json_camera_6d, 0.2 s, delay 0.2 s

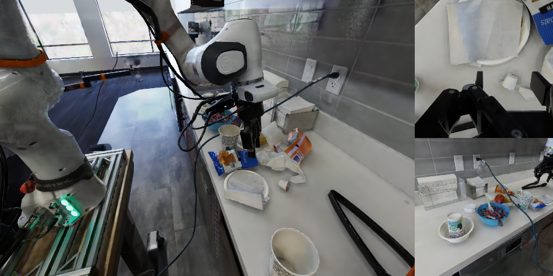R 146 38 554, 20 89 40, 44 -45 78, 59. Camera 496, -3 -83 -55
{"arm": {"position": [0.146, 0.038, 0.554], "rotation": [-0.877, -0.019, 0.480, 0.436, -0.451, 0.779], "gripper": 0.059}}

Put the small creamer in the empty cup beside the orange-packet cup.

{"arm": {"position": [0.200, 0.069, 0.585], "rotation": [-0.725, 0.019, 0.689, 0.620, -0.419, 0.663], "gripper": 0.051}}
